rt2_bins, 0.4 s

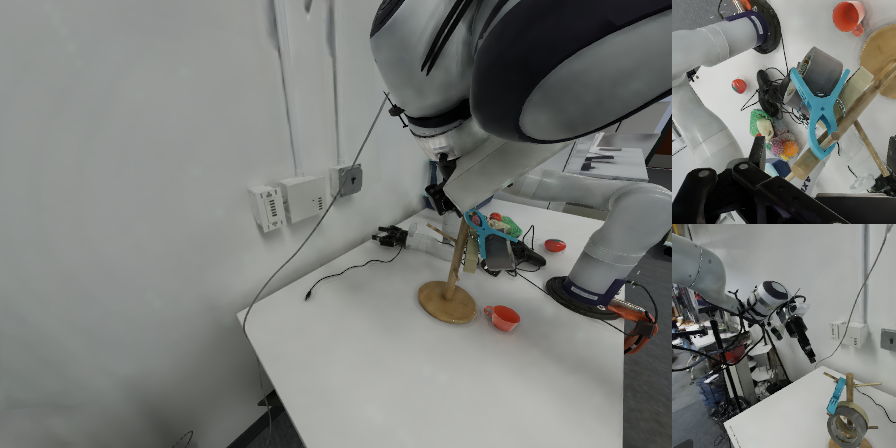R 645 -32 381, -11 -69 -71, 52 57 -64, 87. Camera 523 410 536, 70 -55 -45, -63 -77 -5

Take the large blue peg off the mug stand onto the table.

0 142 94 100 129 128 122 45
